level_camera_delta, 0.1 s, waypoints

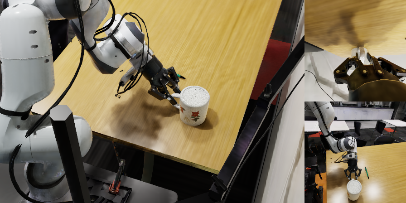R 80 1070 998, 63 67 -39, 53 0 85, 40. Camera 1120, 0 74 68, 100 0 0

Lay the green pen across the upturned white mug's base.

R475480523499501501501
